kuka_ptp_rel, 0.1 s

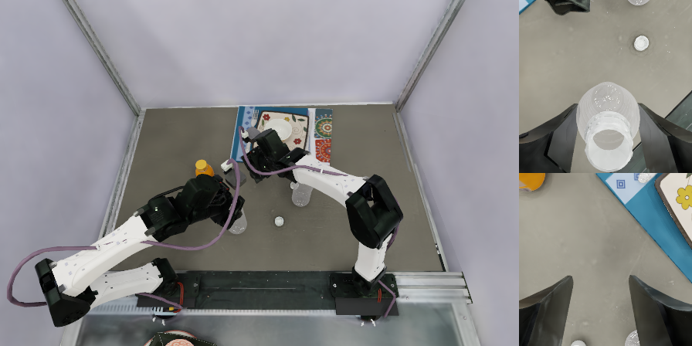R joints 42 105 80 -20 -1 0, 358 16 124, 50 48 -72, 67 -74 -3, 60. L joints -52 58 56 -40 -5 -5, 186 88 206, 52 -53 -67, -71 -71 1, 60. Camera -141 -25 964, 50 4 -87, 1 -100 -4

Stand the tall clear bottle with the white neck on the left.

R: PTP_REL {A1 3.71, A2 -0.80, A3 -1.79, A4 -1.88, A5 4.92, A6 1.58}
R: GRIP(60.9)
L: PTP_REL {A1 6.50, A2 -0.21, A3 0.96, A4 -1.37, A5 1.37, A6 1.83}
L: GRIP(54.6)
